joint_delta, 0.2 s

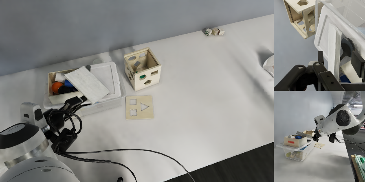R joints 27 -4 5 -136 -75 114 60, 533 101 201, 59 -66 -46, -1 57 -82, 46. Camera 149 -5 811, 51 -16 -84, -30 -95 0

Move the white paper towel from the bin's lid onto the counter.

R477551478518448524526501
